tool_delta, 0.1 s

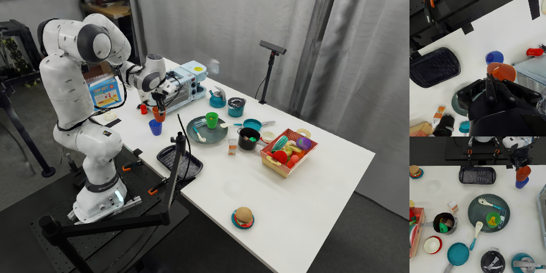R -239 801 1098, -5 99 11, -36 -13 92, 4. Camera 977, 0 66 75, 100 0 0

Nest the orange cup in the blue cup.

R535516505500500489496
